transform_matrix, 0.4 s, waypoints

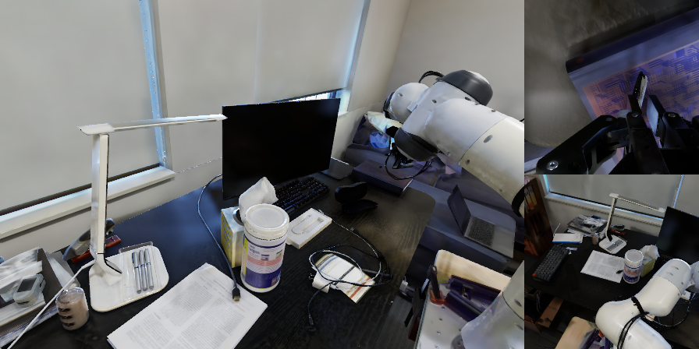R 362 -688 131, 12 -13 -98, 89 -43 16, 15. Camera 235 553 596, 50 -73 -47, -80 -60 8
matrix: 0.446 0.887 0.120 0.362 0.893 -0.432 -0.127 -0.688 -0.061 0.163 -0.985 0.131; gripper: 0.015

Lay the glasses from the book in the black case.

matrix: 0.476 0.875 0.086 0.375 0.876 -0.464 -0.127 -0.514 -0.071 0.136 -0.988 0.146; gripper: 0.000
